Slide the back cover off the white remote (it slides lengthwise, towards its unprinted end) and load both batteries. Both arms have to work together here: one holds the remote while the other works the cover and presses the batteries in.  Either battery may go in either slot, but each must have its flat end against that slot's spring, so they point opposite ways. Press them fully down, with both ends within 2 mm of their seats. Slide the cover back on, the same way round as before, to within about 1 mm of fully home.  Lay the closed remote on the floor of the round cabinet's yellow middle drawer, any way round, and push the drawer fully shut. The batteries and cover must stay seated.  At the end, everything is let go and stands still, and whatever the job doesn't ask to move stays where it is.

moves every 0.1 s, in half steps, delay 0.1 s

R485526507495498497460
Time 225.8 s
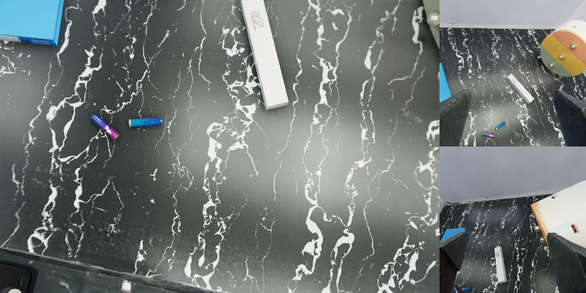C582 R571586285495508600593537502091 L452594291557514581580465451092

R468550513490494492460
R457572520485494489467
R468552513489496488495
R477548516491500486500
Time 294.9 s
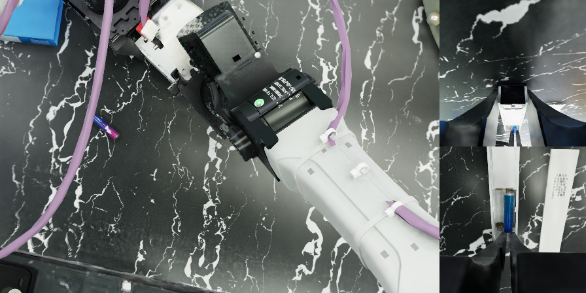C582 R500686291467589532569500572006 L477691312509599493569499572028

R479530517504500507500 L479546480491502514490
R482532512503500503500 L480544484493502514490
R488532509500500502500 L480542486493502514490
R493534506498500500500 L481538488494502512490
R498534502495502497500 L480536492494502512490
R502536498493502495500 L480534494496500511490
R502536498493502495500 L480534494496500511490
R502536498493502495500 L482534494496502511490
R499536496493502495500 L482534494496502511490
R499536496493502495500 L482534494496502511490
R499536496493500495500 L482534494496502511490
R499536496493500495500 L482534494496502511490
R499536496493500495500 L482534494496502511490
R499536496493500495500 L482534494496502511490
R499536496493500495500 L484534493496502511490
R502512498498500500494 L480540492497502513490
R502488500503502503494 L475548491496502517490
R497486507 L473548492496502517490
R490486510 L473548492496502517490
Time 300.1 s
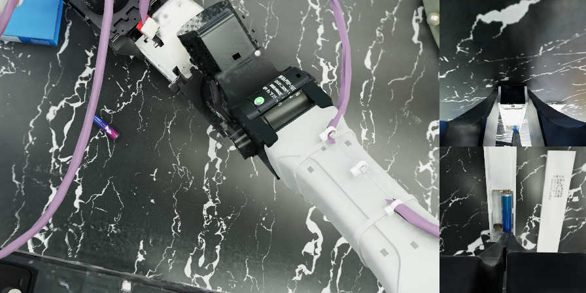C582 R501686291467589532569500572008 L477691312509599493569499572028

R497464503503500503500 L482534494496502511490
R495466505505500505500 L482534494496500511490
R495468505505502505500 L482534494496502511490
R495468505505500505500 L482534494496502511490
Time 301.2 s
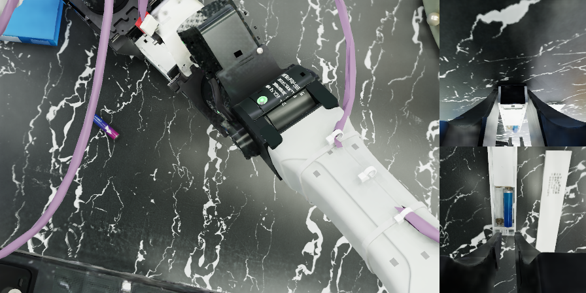C582 R501682291467588533569500572017 L477691312509599493569499572028

L482534494496502511490
R500506500 L482534494496502511490
R500506500 L484534493496502511490
R500506500 L484534491496502511490
R500506500 L482534494496502511490
R500506502 L482534494496500511490
R500506500 L482534494496500511490
R500506500 L482534494496502511490
R500506500 L482534494496502511490
R500506500 L482534494496502511490
R500506500 L482534492496502511490
R500506500 L482534494496502511490
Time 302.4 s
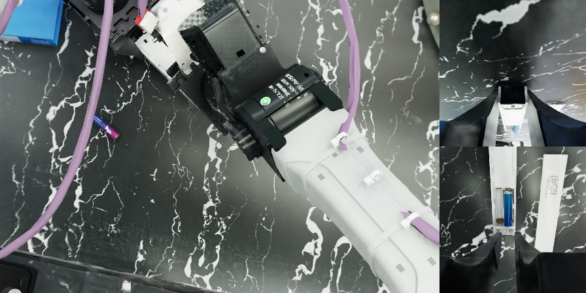C582 R500680291466588533569500572017 L477691312509599493569499572028

R502506498 L482534494496502511490
R502506498 L482534494496502511490
R502506498 L484534493496502511490
R498512498498502498491 L480540492497502513490
R494518499498502498491 L475546491495502515490
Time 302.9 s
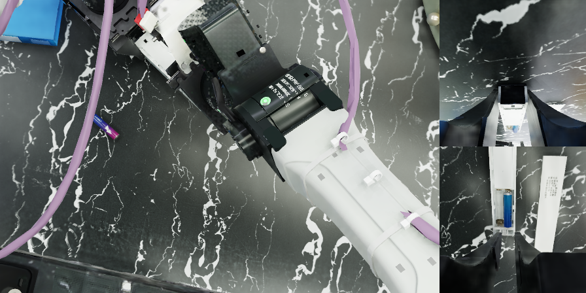C582 R500680292465587534569500572015 L477691312509599493569499572028

R494522499498502498494 L477546489495502515490
R496526499 L478548484493502516490
R497528497 L480548482491502514490
R497530495497500497500 L481546480491502514490
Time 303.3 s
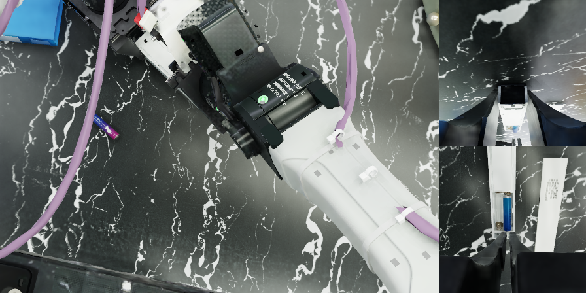C582 R500682292465587534570500572006 L477691312509599493569499572028

R498534492495500495500 L481546480491502514490
R498536490493500495500 L479546480491502514490
R500530492495500495500 L479546480491502514490
R500524492 L479546480491502514490
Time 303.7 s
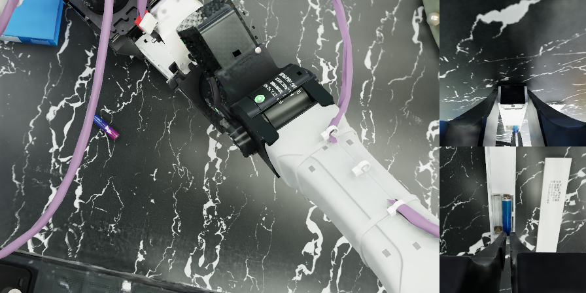C582 R500684292466588533570500572006 L477691312509599493569499572028

R495528495 L479546480491502514490
R491536498498500498500 L479546480491502514490
R487542499498498500500 L479546480491502514490
R486548501 L479546480491502514490
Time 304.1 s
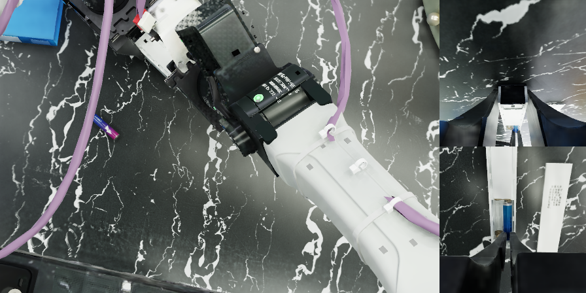C582 R498685293464587534569501572006 L477691312509599493569499572028

R489544498 L479546480491502514490
R493542495 L479546480491502514490
R498542490495500495500 L479546480491502514490
R501544485492500494500 L481546480491502514490
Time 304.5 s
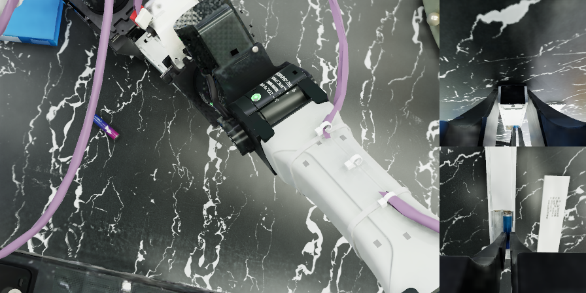C582 R497685295462585536569500572006 L477691312509599493569499572028

R509544477490500490500 L480544484493502514490
R516544472485500489500 L480542486493502514490
R523542468484502485500 L481540488494502512490
R527542463482502484500 L479538490494502512490
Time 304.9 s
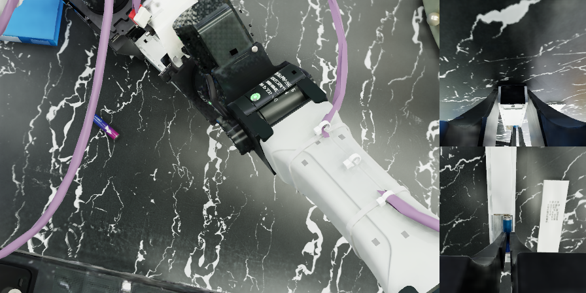C582 R496685296461584537569500573006 L477691312509599493569499572028

R532542460480502482500 L480536492496502511490
R537542457479502480500 L480534494496500511490
R537542457479502480500 L482534494496500511490
R537542457479502480500 L482534494496502511490
R537540457479502480500 L482534494496502511490
R537540457479502480500 L482534494496502511490
R537540457479502480500 L482534494496502511490
R536540459480502482500 L482534494496502511490
R536540459480502482500 L482534494496502511490
R536540459480502482500 L482534494496502511490
R533540458480502482500 L482534494496502511490
R524522470484502485494 L480540492497502513490
R513506485489502488494 L475546491496502517490
R518498481489502488500 L475548491496502517490
R522488479491502490500 L473548492496502517490
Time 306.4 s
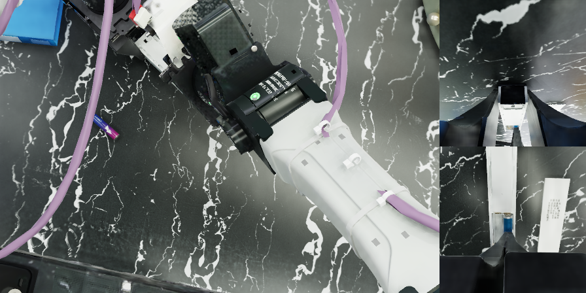C582 R496685295462585536569501572000 L477691312509599493569499572028

R522490479494502491500 L472548492496502517490
R521490477494502491500 L472548492496502517490
R521490477494502491500 L473548492496502517490
R521490477494502491500 L473548492496502517490
R521494477494502491500 L473548492496502517490
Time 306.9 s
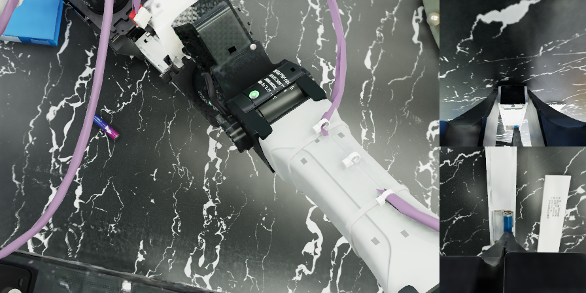C582 R497686295463586535569501572000 L477691312509599493569499572028

R519496477494502493500 L472548492496500517490
R519506477494502491500 L472548492496500517490
R519516477492502492500 L472548492496502517490
R522526472490502490500 L473548492496502517490
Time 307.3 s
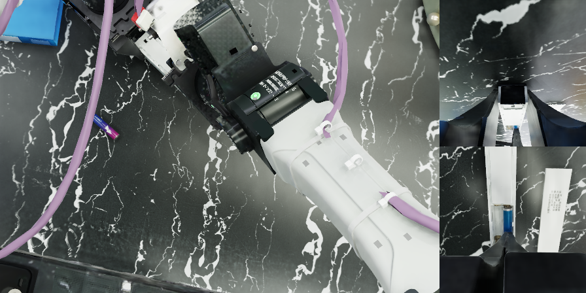C582 R498686294464587534569501572000 L477691312509599493569499572028

R527536467485502487500 L473548492496502517490
R532546460482502486500 L473548492496502517490
R536556453478502483500 L472548492496502517490
R539566446475502479500 L472548492496502517490
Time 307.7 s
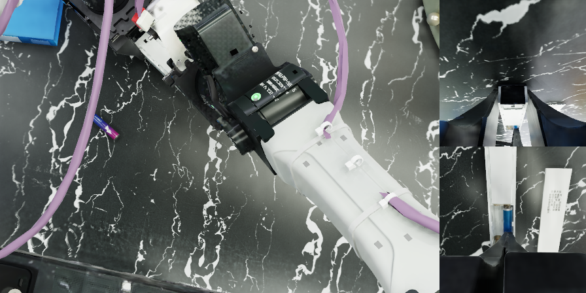C582 R498686294464587534569500572000 L477691312509599493569499572028

R544576441470502478500 L472548492496500517490
R544576441470502478500 L473548492496502517490
R544576441470502478500 L473548492496502517490
R539564448475502479500 L473548492496502517490
R535554455478502483500 L472548492496502517490
R535554455480502482500 L472548492496502517490
R532546460482502484500 L473546492495500515490
R528540463482502486500 L476542493495502515490
R529536465484502485500 L478540493497502515490
R527532467485502487500 L480538492497502513490
R526528470487502489500 L480538492497502513490
R524522472487502489500 L480536494497500513490
R521518477490502490500 L482534494496500511490
R521518477490502490500 L480534494496500511490
R521518475490502490500 L480534494496502511490
R521518475490502490500 L482534494496502511490
R521518475490502490500 L482534494496502511490
R521518475490502490500 L482534494496502511490
R521518475490502490500 L482534494496502511490
R521518475490502490500 L484534493496502511490
R521518477490502490500 L484534493496502511490
R521518477490502490500 L482534494496502511490
R520516479490502492500 L482534494496502511490
R518516480492502492530 L482534494496502511514
R518516480492502492530 L482534494496502511513
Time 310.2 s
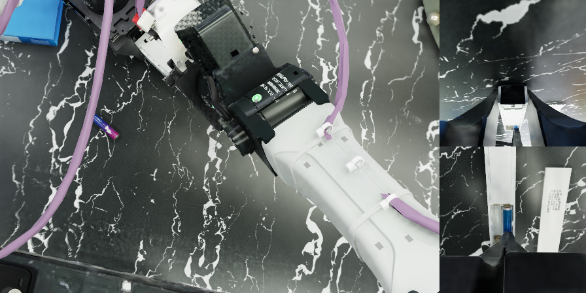C582 R498686294464587535570500572003 L477692312509599493569499572029

R514516480492500492527 L482532494496502511511
R508512490493500495500 L482528492496502511500
R490496510 L482528492496502511500
R490494510 L482528492496502511500
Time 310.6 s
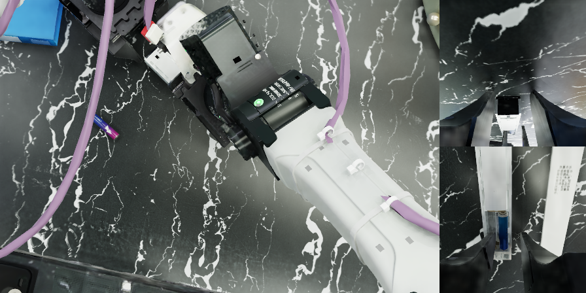C582 R502688289469590530570501571030 L477692312509599493569499572040

R490494510 L482528492497502513500
R491494512 L488500494497502507500
R491494512 L495470497498500502500
R491494512505500505500 L498460498
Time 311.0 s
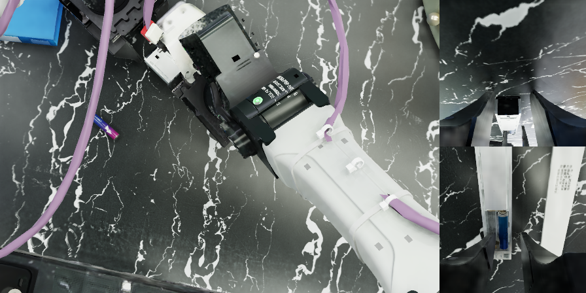C582 R502688289470591529570501571030 L477692312509599492569499572040

R484480518508498508500 L492432502
R475466524511498512500 L488406511
R472456529513498513500 L485398514
R452454523513498511500 L458410516
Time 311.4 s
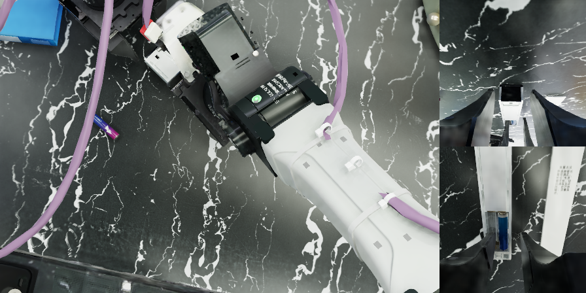C582 R501688290469590529570501571030 L476686312508599490569502572040

R433456513512498509500 L429424520
R423462503508498508500 L411438522
R413474489505498505500 L404450528506504499500
R413482485 L406456528506506499500
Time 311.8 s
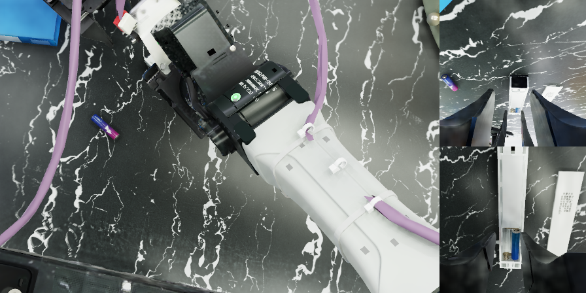C582 R493684291465588531569501573030 L467680315508599489567503574040

R415486488505502503500 L410462527508508498500
R413486489505502503500 L407466525508508500500
R416484490505502503500 L408466527508508500500
R420482491505502503500 L414466526508508500500
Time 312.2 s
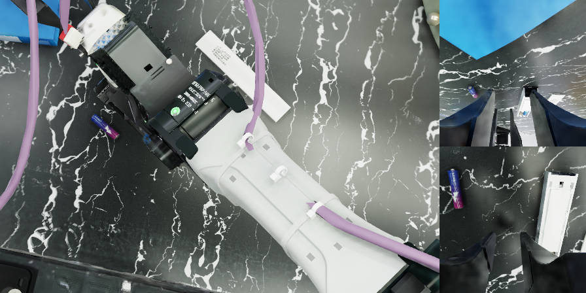C582 R480684288465589530567501574030 L454679318509599488567503574040

R439482495505504503500 L433466521508510500500
R452482497505504503500 L460466515509510502500
R459482499505504503500 L482470510509510502500
R459482501507504503500 L493474506507508503500
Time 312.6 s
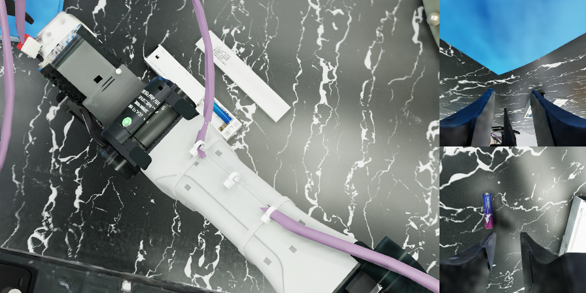C582 R470685286465589530566501575030 L444678321510599489567502574040

R459480499507502505500 L494474508507504503500
R465482498507502503500 L494474508507504503500
R469480501505502503500 L494474510509504502500
R472480504505502505500 L495476507506504501500
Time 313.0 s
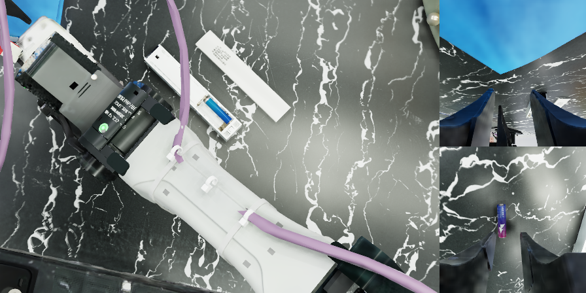C582 R465685285465589530566501575030 L444677321509599489569502573040

R474480504505502505500 L497482503
R476480501505502505500 L498486500
R474480502507502505500 L500490500
R478480503507502505500 L500496500
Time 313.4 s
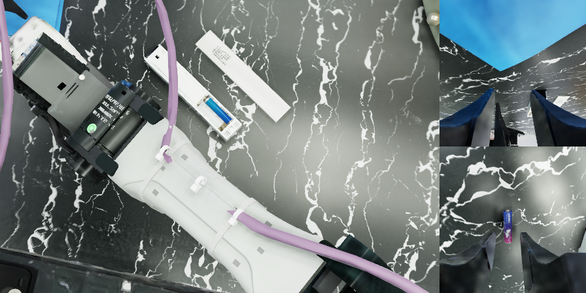C582 R463685285465589530566501575030 L444675321508599491570501572040

R484480504507502503500 L500500502
R489480507507502503500
R490478509507502505500
R490478509507502505500
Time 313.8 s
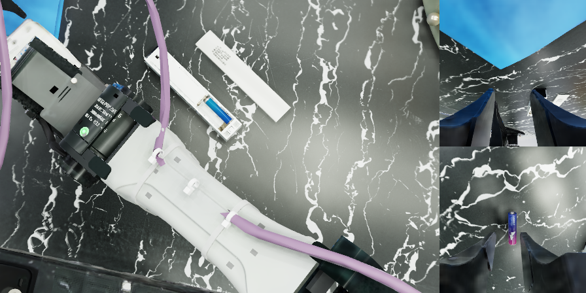C582 R462685284465589530566501575030 L443675321508599491570500571040

R489478507505502505500
R489480507505502505500
R489480507505500505500
R493486504
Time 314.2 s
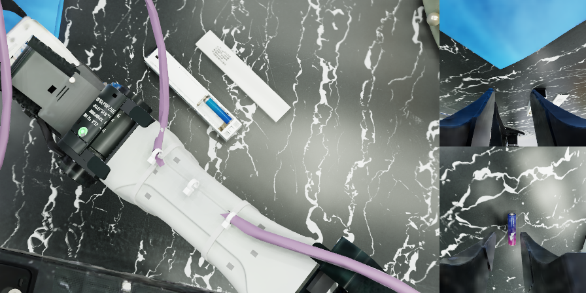C582 R461684285465588531567500574030 L444674321508599492570500571040

R495488503
R495488503
R497490503
R497490503
R497490503
R497490503
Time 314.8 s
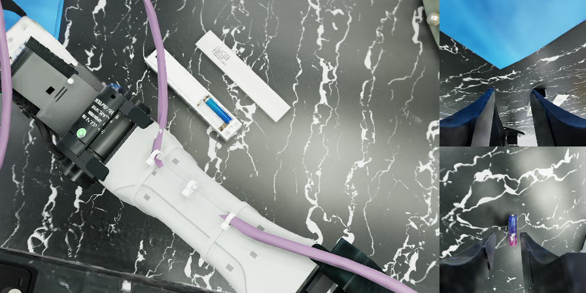C582 R461684285465588532567500574030 L444674322508599492570500571040

R498492502
R500492500
R500492500
R500492500
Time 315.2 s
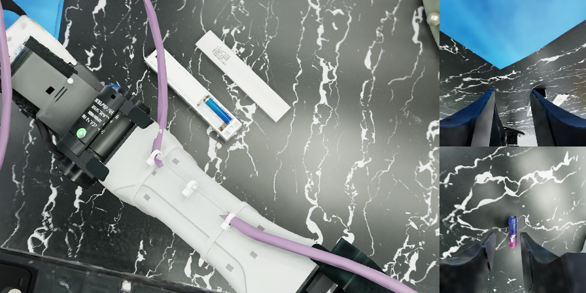C582 R460684285464588532567500574030 L444674322508599492570500571040

R500494500
R502496500
hold
hold
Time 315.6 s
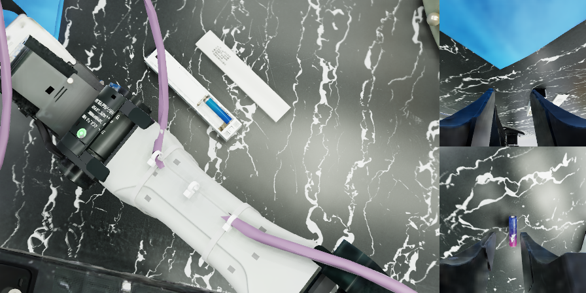C582 R460683285464587533567500574030 L444674322508599492570500571040

hold
R502504498
R502504500
R502504500
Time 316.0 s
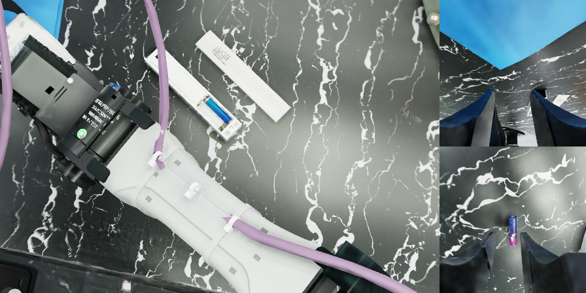C582 R460682285463587533567500574030 L444675321508599491570500571040

R502504498
R502504500
R502516502
R503526503500498498500
R505534505
R506540507498496498500
R507538505
R503538503
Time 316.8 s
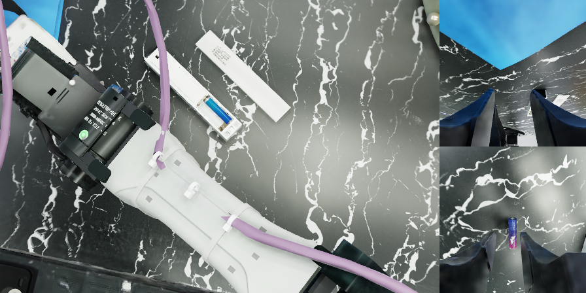C582 R460684286462587533566500575030 L444675321508599491570500571040

R504542501
R506548501
R506550501497498497500
R506546501497498497500
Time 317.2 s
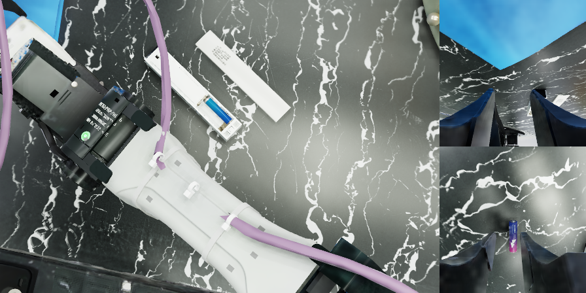C582 R459685286462586534566500575030 L444675321508599491570500571040

R506544501495498495500
R506538501495498495500
R506536501495498495500
R506536501495498495500
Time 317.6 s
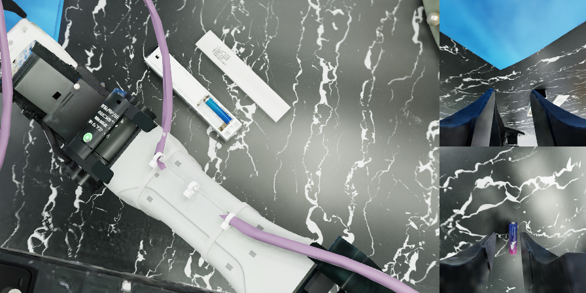C582 R459686286461586534566500575030 L444675321508599491570500571040

R506536501495498495500
R506536501495498495500
R506532501
R504520501
R503504503
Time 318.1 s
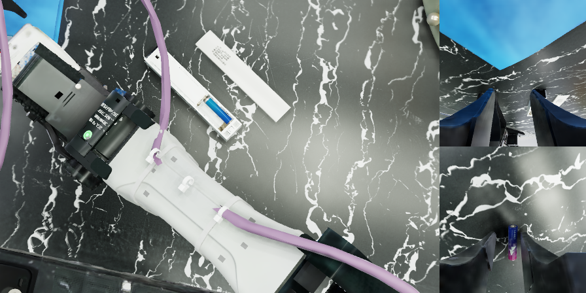C582 R460690285463588531565500576030 L444675322508599491570500571040

R500496502
R500496502
R500496500
R498496500
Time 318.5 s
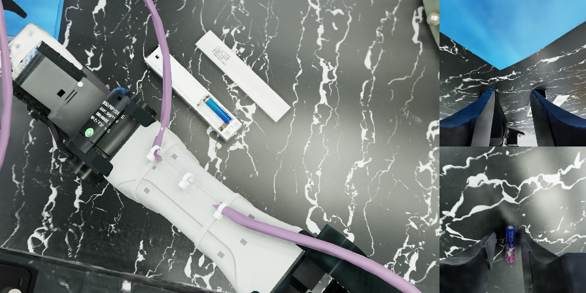C582 R460691286463588531565500576030 L444675322508599491570500571040

R498496500
R498496500
hold
hold
R498496500
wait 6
R500496500502500502470 L500500500500500500512
R500496500502500502470 L500500500500500500512
R500498500502500502480 L500500500500500500508
R500498498500500500492
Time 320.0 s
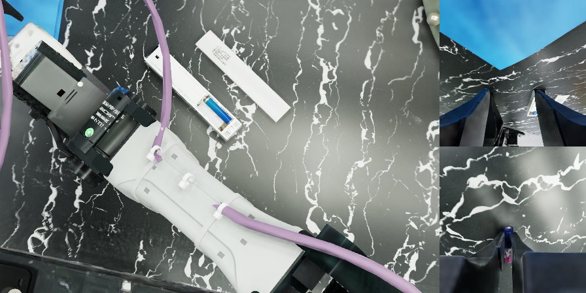C582 R460691286463587531565500576009 L444675322508599491570500571051

R502500498500500500492
R503500497500500500492
R503500497
R503500497
R503480497
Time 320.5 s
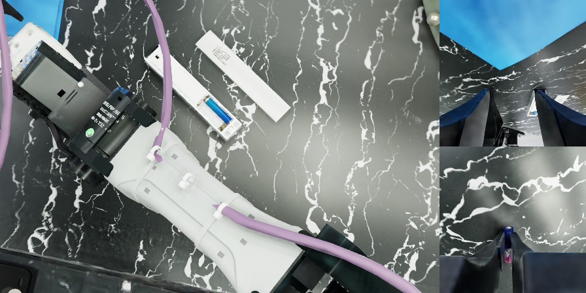C582 R460691286462587532565500576009 L444675322508599491570500571051

R503464497
R526456498503502503492 L529506493
R549448499508502506492 L559510487
R566444501510504510492 L582516481
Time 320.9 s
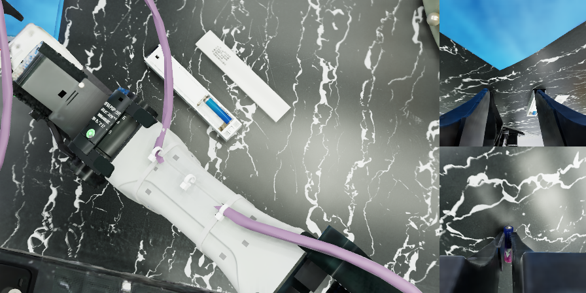C582 R462690285463588531565500576009 L444675322508599492570500572051

R573446514516504515492 L597522474
R571454523519504520492 L596526472
R572468520517502521492 L588530472496492501500
R572470519517500521492 L586532472496490501500
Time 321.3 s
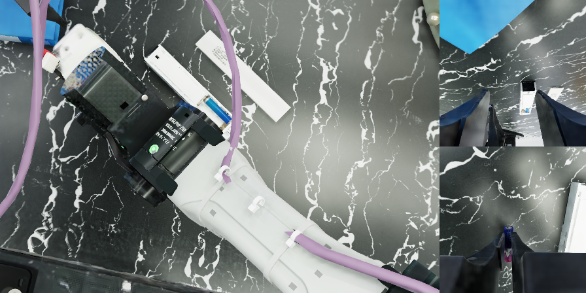C582 R476685284461585536568499574009 L459676320508599494572498569051

R566468522519500522492 L588532472494490499500
R558466522519498522492 L582532473494490499500
R537468518519498518492 L561528478494492499500
R525470519516496517492 L537516490496492501500
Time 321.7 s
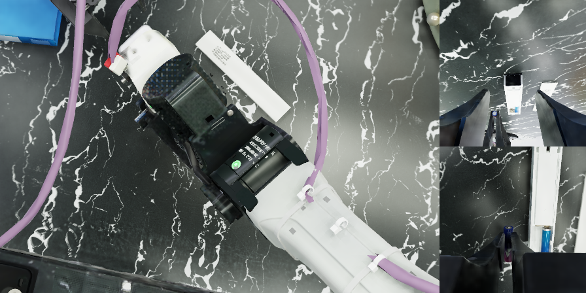C582 R490683285457580542570500571009 L472680316508599493572499570051

R520476516513496513492 L516506496498492500500
R525482513511496512492 L504502501500492500500
R525482513510498510492
R519482512509498510492
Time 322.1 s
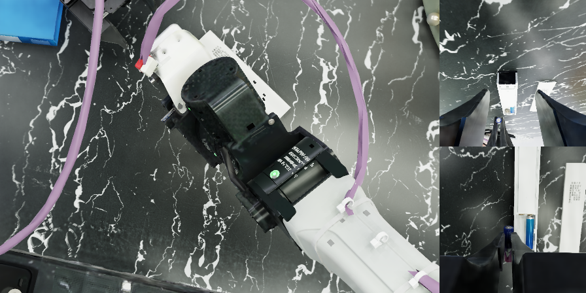C582 R496681286454576546570499571009 L475681315508599492571500571051

R512482509508498508492
R510484510508496508492
R512488508506498507492
R512488508506498507492 L499502496
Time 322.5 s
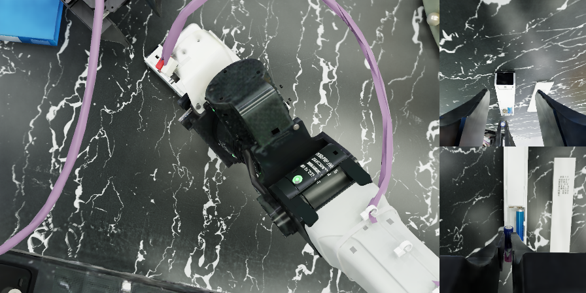C582 R499680286452573548571499571009 L475681315508599493569499572051

R510488508506498507492 L499502496
R504488507506496507492 L499502496
R498488509505496505492 L499502494
R494490508503496505492 L499502494
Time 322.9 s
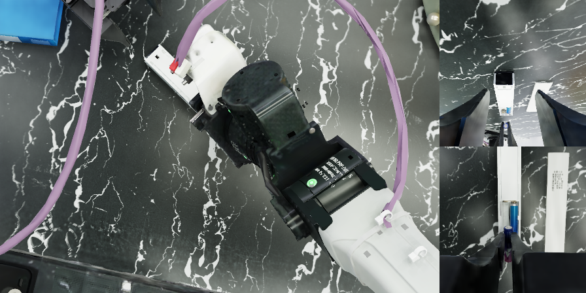C582 R501680286451572549571500571009 L475681315509599493569499572051

R494490508 L499500494
R495492507
R495492507
R495492507
